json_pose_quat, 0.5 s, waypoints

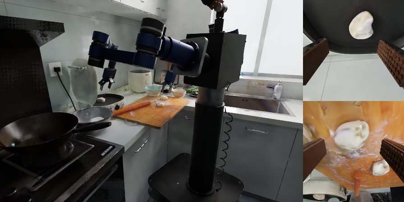R 465 -225 84, 3 41 -91, -100 7 0, 71. L 701 224 158, 47 6 -88, -12 99 0, 67. Camera -453 883 490, 66 -68 -32, -71 -70 0
{"right": {"position": [0.465, -0.225, 0.084], "rotation": [0.153, -0.667, 0.715, 0.142], "gripper": 0.071}, "left": {"position": [0.701, 0.224, 0.158], "rotation": [0.243, -0.059, 0.968, 0.016], "gripper": 0.067}}

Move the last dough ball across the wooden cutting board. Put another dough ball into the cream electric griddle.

{"right": {"position": [0.461, -0.217, 0.078], "rotation": [0.121, -0.849, 0.508, 0.081], "gripper": 0.072}, "left": {"gripper": 0.068}}
